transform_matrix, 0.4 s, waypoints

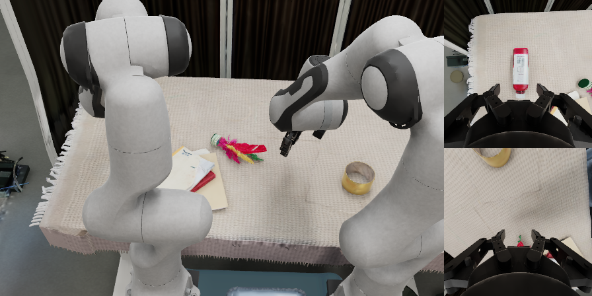R 427 -69 121, 10 13 -99, -89 46 -3, 63. L 536 434 138, 31 -1 -95, -3 -100 0, 85. Camera -516 67 1098, 68 5 -73, 7 -100 0
right matrix: -0.447 -0.889 0.102 0.427 -0.880 0.457 0.129 -0.069 -0.161 -0.032 -0.986 0.121; gripper: 0.063
left matrix: 0.952 -0.027 0.306 0.536 -0.026 -1.000 -0.009 0.434 0.306 0.000 -0.952 0.138; gripper: 0.085

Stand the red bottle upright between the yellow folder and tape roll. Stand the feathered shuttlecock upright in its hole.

right matrix: -0.457 -0.884 0.101 0.462 -0.864 0.468 0.184 0.015 -0.210 -0.003 -0.978 0.124; gripper: 0.069
